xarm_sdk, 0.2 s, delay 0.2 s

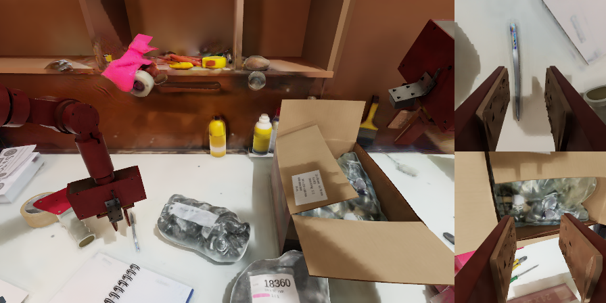R 492 -294 374, 35 -2 -94, 93 -8 35, 27. L 535 261 90, 1 0 -100, -47 88 0, 22. Base. Camera 170 -2 535, 84 0 -54, 0 -100 1
right.set_servo_cartesian([491.8, -293.6, 374.0, 159.7, -0.2, 85.4])
right.set_gripper_position(313)
left.set_servo_cartesian([534.8, 261.2, 90.3, 179.9, 0.4, -152.1])
left.set_gripper_position(252)
base.move(0.0, 0.0, 0.0)

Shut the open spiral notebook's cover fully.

right.set_servo_cartesian([491.7, -293.9, 374.0, 159.7, -0.3, 85.5])
right.set_gripper_position(298)
left.set_gripper_position(246)
base.move(-16.2, -11.0, 0.0)
